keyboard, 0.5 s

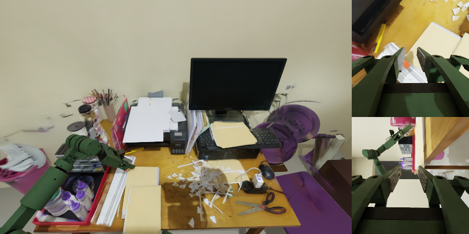R -41 755 210, -90 0 43, 0 100 0, 41. L -240 745 529, 37 87 34, 60 6 -80, 29. Base. Camera 802, 0 63 78, 100 0 0

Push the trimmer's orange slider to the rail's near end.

L> a22 r1 w31 k2 q27 l1
